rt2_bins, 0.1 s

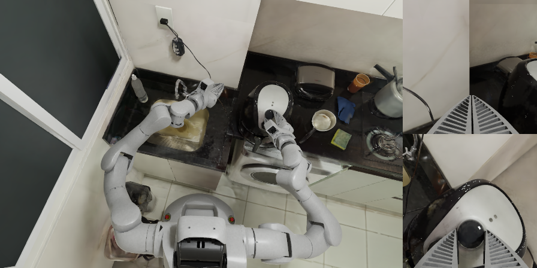R 549 -316 295, 84 5 -54, 45 -63 63, 42. L 680 -74 343, 72 -54 -43, -60 -80 1, 0. Camera 16 9 1289, 40 0 -92, 4 -100 1

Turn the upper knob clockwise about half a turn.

0 128 128 127 137 125 122 175 128 128 128 128 128 128 255
